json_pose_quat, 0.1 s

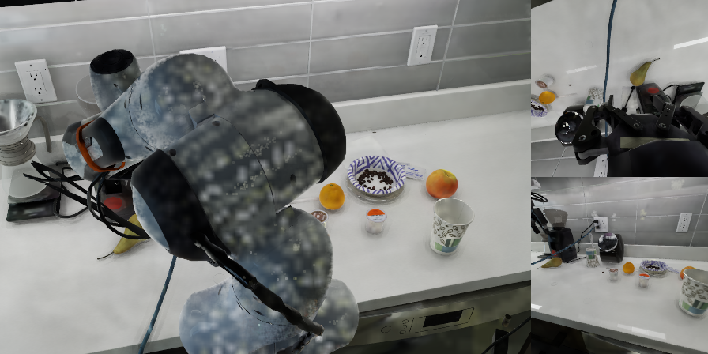R 403 252 208, 26 1 -97, 1 100 1, 88. Camera -456 9 962, 76 0 -65, 0 -100 0
{"arm": {"position": [0.403, 0.252, 0.208], "rotation": [0.129, 0.005, 0.992, 0.005], "gripper": 0.088}}

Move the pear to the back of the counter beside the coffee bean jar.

{"arm": {"position": [0.423, 0.296, 0.145], "rotation": [0.136, 0.121, 0.983, -0.014]}}
